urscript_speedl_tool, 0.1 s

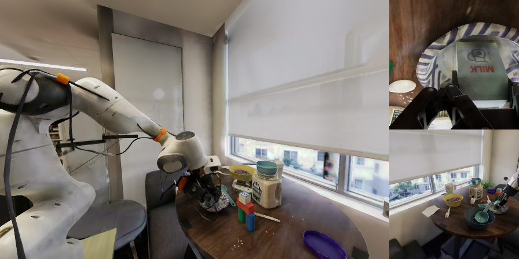R 75 357 551, 33 89 32, -69 0 72, 51. Camera 403, 0 7 100, 100 2 0

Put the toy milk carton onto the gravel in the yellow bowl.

speedl(in_tool([-0.100, -0.001, -0.176, 0.02, 0.01, 0.06]), a=5)
rq_move(225)
